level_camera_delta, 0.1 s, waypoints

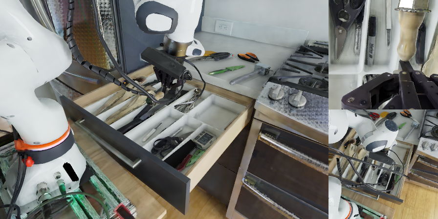R -2 385 672, -20 97 16, -79 -26 56, 3. Camera 412, -1 57 82, 100 2 0

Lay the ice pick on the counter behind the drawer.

R558447541502501502497
